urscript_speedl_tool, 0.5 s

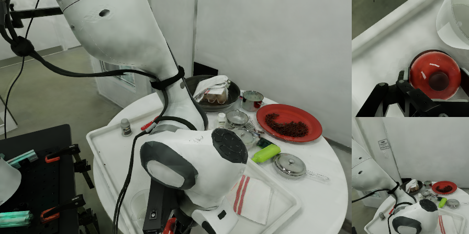R -2 566 246, -26 97 1, 4 0 100, 66. Camera 587, 0 61 79, 100 0 0

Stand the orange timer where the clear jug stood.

speedl(in_tool([0.043, -0.006, -0.183, 0.00, 0.00, 0.00]), a=5)
rq_move(173)
